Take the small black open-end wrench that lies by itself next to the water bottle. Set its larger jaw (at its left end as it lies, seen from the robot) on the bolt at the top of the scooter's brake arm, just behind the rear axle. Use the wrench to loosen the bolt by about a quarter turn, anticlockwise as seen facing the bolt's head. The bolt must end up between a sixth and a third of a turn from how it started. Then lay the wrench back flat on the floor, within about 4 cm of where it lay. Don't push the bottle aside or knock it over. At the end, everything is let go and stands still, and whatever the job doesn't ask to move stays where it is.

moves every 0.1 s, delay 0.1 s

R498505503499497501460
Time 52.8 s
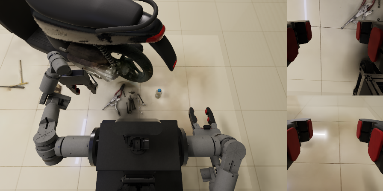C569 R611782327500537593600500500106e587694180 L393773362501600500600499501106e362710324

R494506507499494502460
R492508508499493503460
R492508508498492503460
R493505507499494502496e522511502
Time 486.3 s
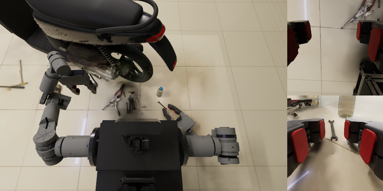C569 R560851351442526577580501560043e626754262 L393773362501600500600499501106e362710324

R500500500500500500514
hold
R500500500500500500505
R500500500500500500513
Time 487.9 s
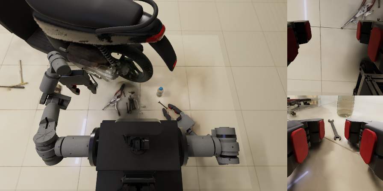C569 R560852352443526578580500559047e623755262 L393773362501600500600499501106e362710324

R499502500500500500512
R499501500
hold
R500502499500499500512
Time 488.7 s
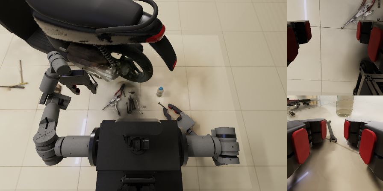C569 R560853352443526578581501559051e618757261 L393773362501600500600499501106e362710324

R502501500
R501501500500500499507
hold
R500501500500500500505e498500497
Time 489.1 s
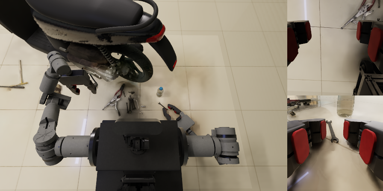C569 R560853352443526578581501559050e619757262 L393773362501600500600499501106e362710324

Re497501497
R499501498500499500505
hold
hold
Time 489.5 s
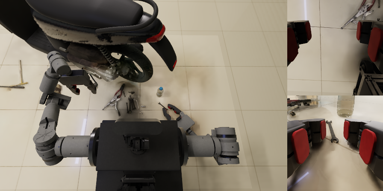C569 R560853352442525578580501559050e618757262 L393773362501600500600499501106e362710324

R500500500500500500506e506498500
Re506498500
hold
hold
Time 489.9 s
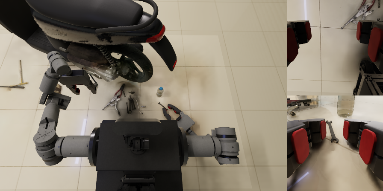C569 R560853352442525578580501559050e618757262 L393773362501600500600499501106e362710324

hold
hold
R501496499e523492510
R501491499e533488513
R505495499499500499510
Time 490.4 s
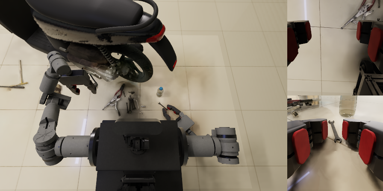C569 R558852350441526577580501560049e621756263 L393773362501600500600499501106e362710324

R506498499
R505501496499499499500
R504501496499499500513
R504501496
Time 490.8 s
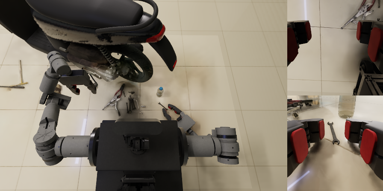C569 R560851351441527577580501561053e628753266 L393773362501600500600499501106e362710324

R504501496499499499505
R504501497499499499514
R505501497
R504501496499499500508
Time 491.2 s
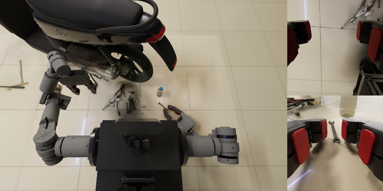C569 R561851349440528575578501562047e630752266 L393773362501600500600499501106e362710324

R504501496499499500506
R504501496
R504501496499499499514
R503502497
